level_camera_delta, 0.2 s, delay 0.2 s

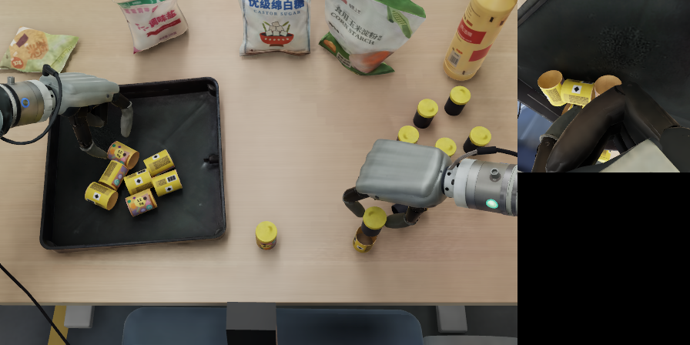R 137 768 259, -20 91 -37, -93 -6 36, 29, tips -19 95 120, -35 120 144, -32 75 86, -48 77 74, -62 75 62. L -251 813 401, 36 81 -46, 49 26 83, 45, tips 4 90 125, 20 129 145, 21 76 82, 37 80 72, 54 79 61. Camera 867, -3 92 39, 100 3 0

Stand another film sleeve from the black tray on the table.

R495511493499500500493t500500500 L499513499497496496505t500501499
